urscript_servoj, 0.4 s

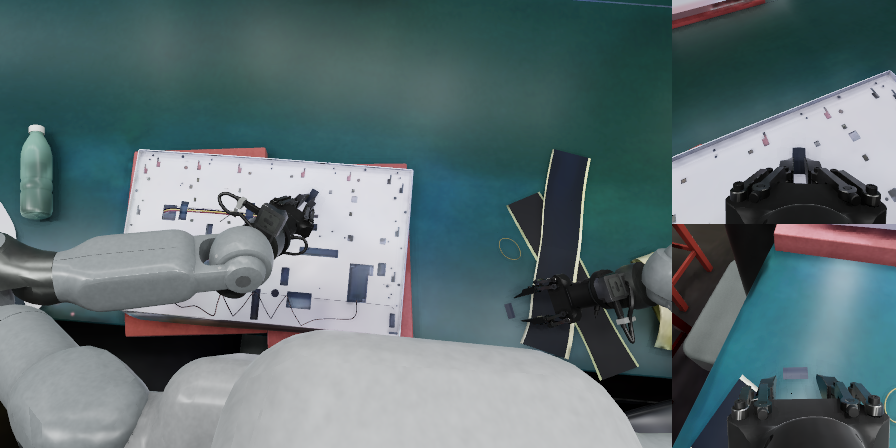R joints 72 6 -155 94 15 30 -46, 214 -376 30, -17 49 -86, 94 33 0, 48. L joints 17 -36 59 -126 -82 22 -56, 384 74 109, 61 -26 -75, -43 -90 -3, 14. Camera 115 -2 1073, 22 2 -97, 9 -100 0
servoj([1.2500, 0.1097, -2.7002, 1.6385, 0.2536, 0.5209, -0.7978]) # right
rq_move(119) # right
servoj([0.2958, -0.6278, 1.0264, -2.1939, -1.4387, 0.3876, -0.9783]) # left
rq_move(215) # left

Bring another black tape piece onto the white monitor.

servoj([1.0800, 0.1251, -2.5525, 1.6318, 0.2513, 0.5217, -0.7720]) # right
rq_move(117) # right
rq_move(255) # left
